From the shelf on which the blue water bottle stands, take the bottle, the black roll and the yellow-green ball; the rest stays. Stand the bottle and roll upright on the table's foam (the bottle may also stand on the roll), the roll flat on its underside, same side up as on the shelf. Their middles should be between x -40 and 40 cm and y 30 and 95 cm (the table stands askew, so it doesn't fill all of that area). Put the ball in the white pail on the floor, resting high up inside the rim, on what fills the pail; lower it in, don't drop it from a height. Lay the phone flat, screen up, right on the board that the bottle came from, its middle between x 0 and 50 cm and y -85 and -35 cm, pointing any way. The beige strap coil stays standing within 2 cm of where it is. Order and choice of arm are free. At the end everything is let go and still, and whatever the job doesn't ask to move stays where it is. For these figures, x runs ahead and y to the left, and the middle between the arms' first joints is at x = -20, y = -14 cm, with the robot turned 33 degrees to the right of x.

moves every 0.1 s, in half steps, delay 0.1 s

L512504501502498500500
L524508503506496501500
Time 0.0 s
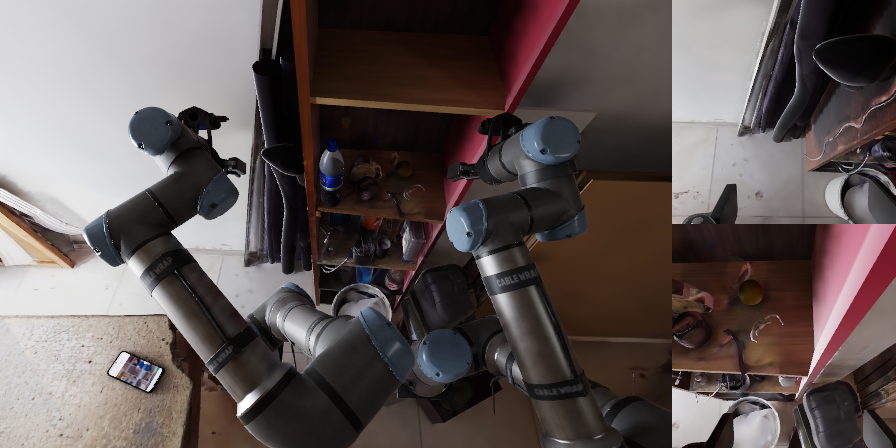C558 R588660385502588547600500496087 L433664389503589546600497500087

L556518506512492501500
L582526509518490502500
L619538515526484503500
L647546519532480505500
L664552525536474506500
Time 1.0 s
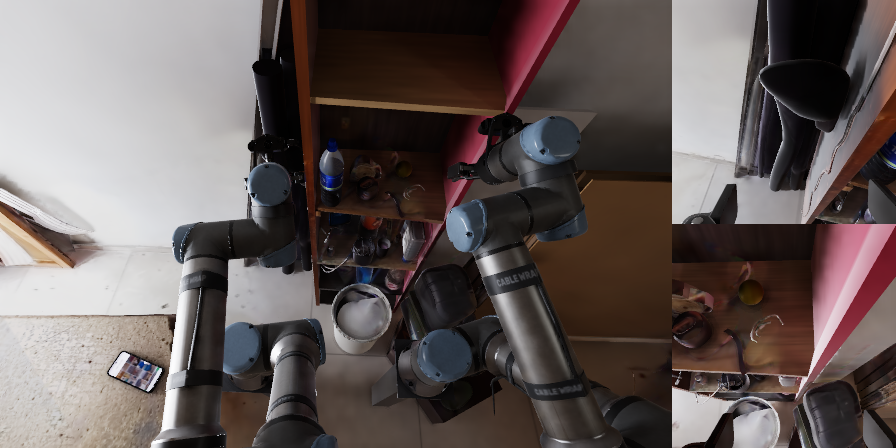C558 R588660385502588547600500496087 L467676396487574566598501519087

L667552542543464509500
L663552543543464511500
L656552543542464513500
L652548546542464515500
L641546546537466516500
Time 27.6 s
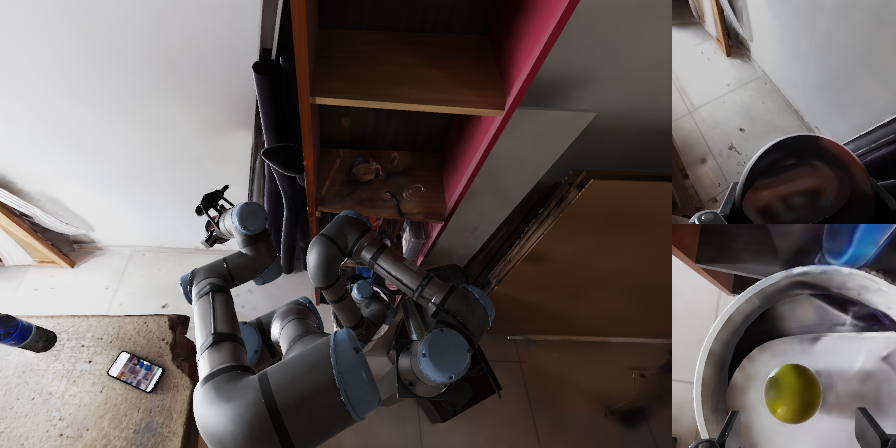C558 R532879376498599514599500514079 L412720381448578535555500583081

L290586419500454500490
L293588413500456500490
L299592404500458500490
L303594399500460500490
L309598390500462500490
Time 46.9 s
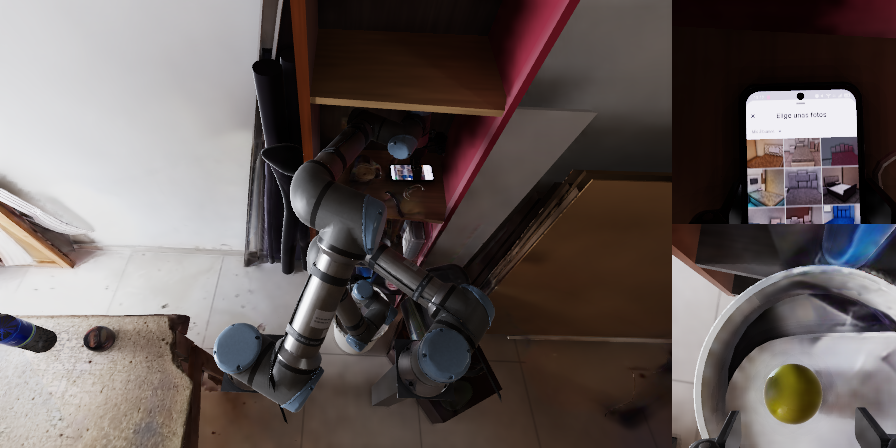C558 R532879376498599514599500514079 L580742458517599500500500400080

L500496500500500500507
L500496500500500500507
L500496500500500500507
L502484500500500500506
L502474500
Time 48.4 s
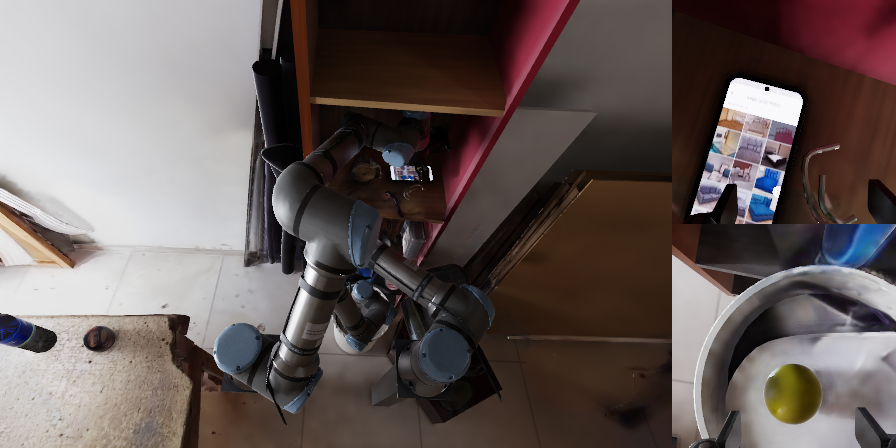C558 R532879376498599514599500514079 L578729445524597508531500405087

L497494456504474493500
L500496473501484496500
L499500484500492498500
L500500492
L501502494
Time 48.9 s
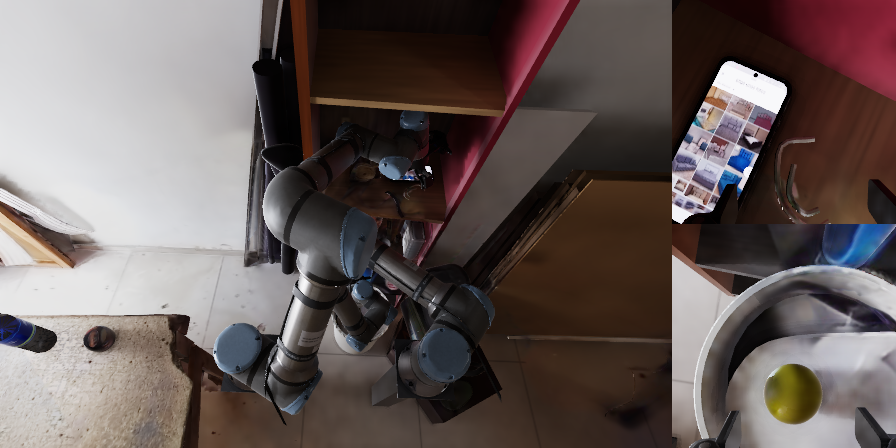C558 R532879376498599514599500514079 L578727439526596512544500410087

L501502496
hold
hold
hold
hold
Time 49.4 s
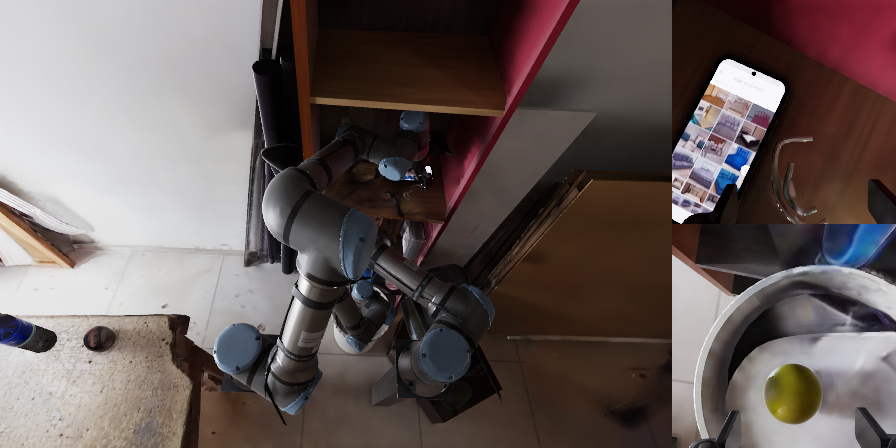C558 R532879376498599514599500514079 L578727438526596512544500410087

hold
hold
hold
hold
hold
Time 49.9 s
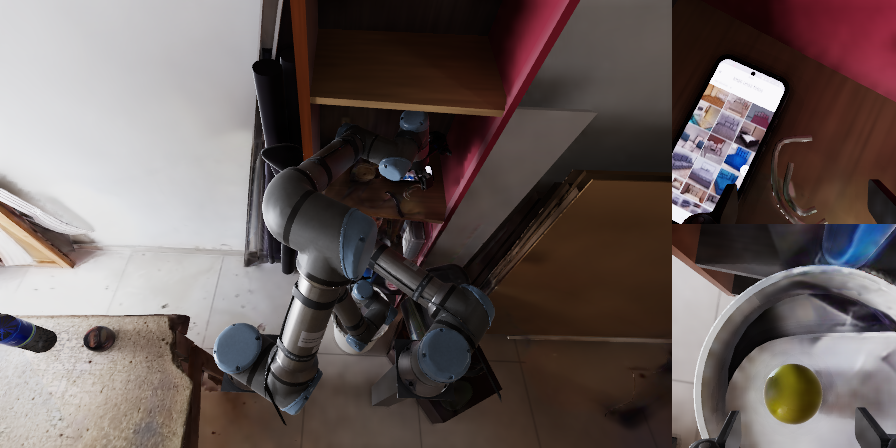C558 R532879376498599514599500514079 L578727438526596512544500410087

hold
hold
hold
hold
hold
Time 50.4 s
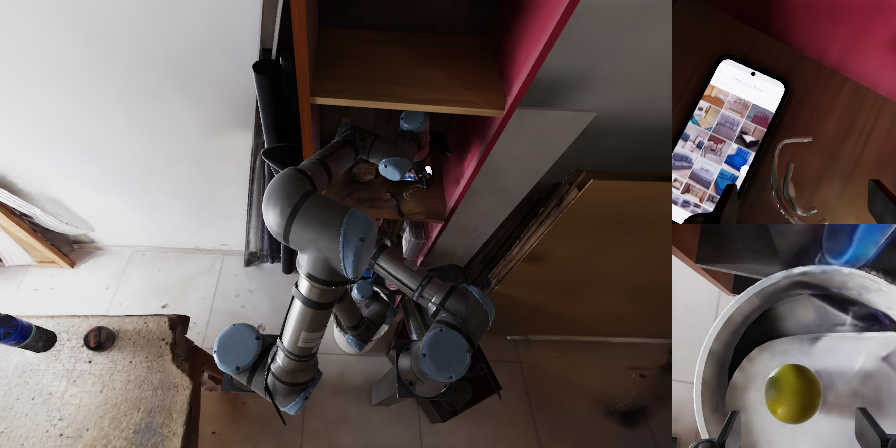C558 R532879376498599514599500514079 L578727438526596512544500410087

done
